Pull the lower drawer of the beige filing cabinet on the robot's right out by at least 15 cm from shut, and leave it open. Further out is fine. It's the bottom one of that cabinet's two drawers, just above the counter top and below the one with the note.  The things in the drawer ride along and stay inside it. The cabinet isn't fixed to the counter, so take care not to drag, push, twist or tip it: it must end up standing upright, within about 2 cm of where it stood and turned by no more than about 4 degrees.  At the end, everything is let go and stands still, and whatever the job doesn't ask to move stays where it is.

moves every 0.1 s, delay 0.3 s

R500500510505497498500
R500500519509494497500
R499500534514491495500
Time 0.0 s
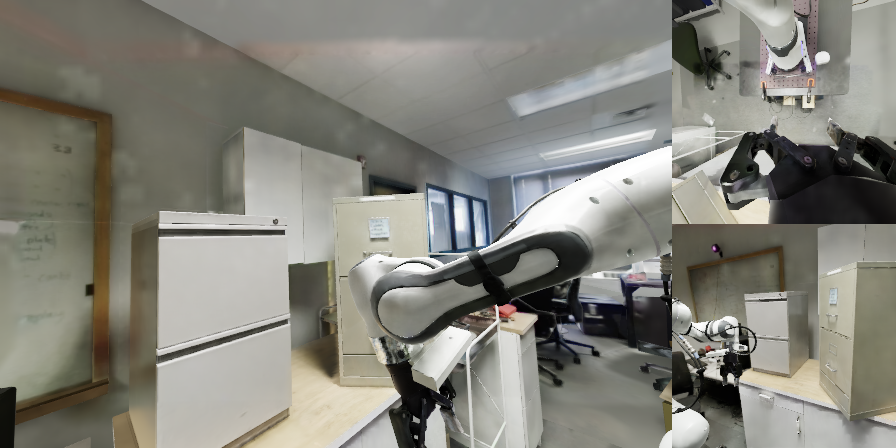C497 R547594366534594490425521438088e619503307

R497501544517489494500
R497501541515490495500
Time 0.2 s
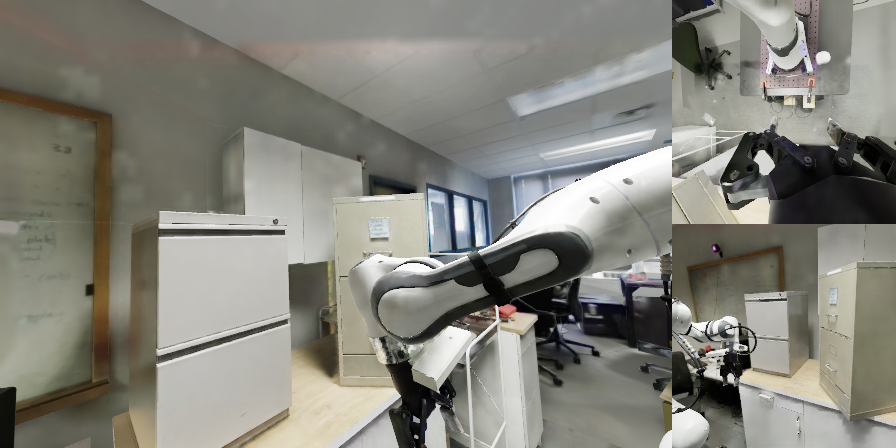C497 R547594367535593492425522437088e619503307

R496501544514491495500
R497500547514491495500
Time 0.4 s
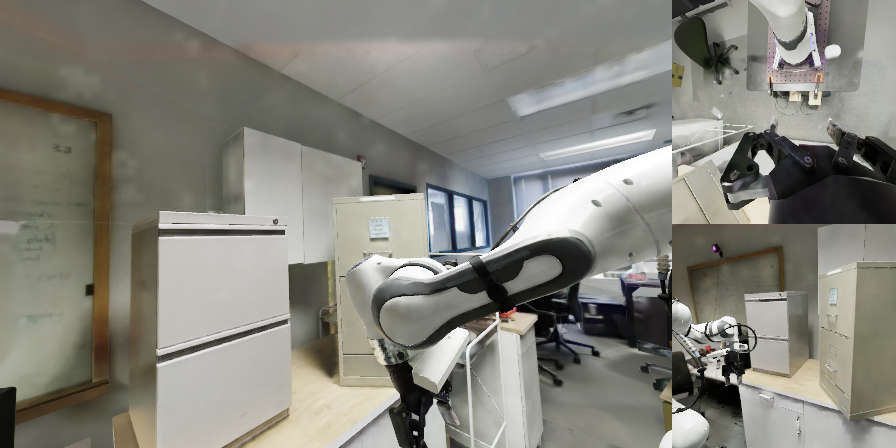C497 R547594372537593500429528436088e619502307

R497499553515491495500
R497499539511494496500
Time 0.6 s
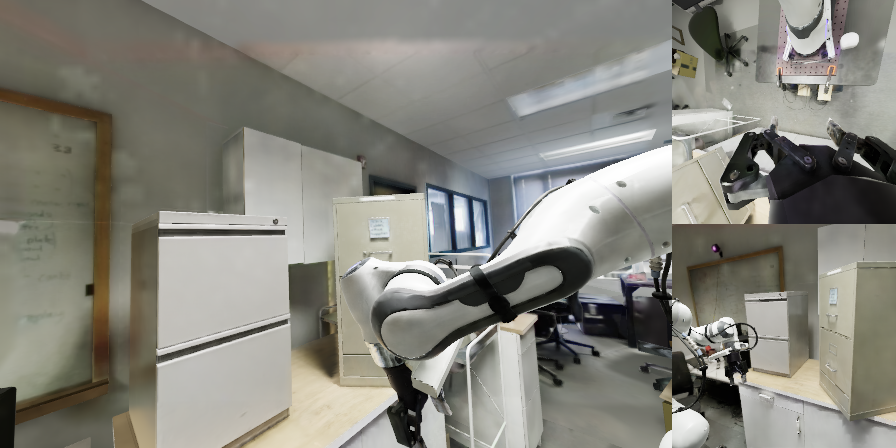C497 R547594377539592509433535434088e617502308

R497500540511493496500
R496499543512493496500
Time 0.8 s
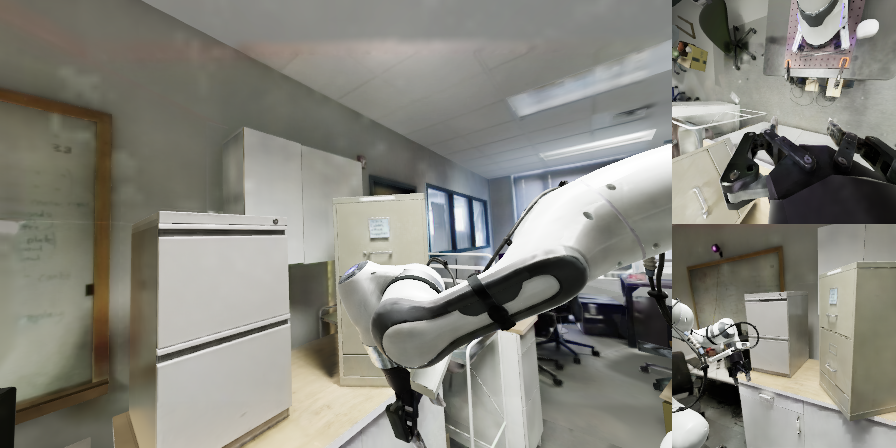C497 R547594384541590517437541434088e616502309

R496498551514491495500
R497499538510494496500
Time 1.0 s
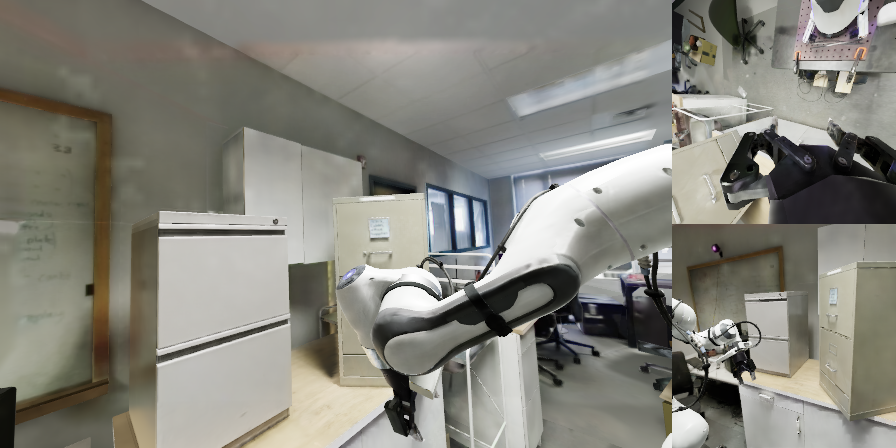C497 R547594390542588524441546434088e614502310

R497500539511494496500
R496499543512493496500
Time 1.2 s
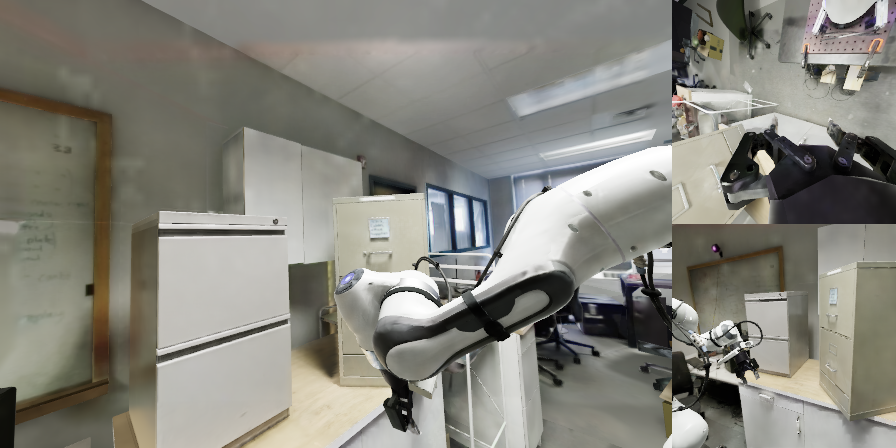C497 R547594396543585530445551434088e613501311

R496498550515492496500
R497500538511495497500
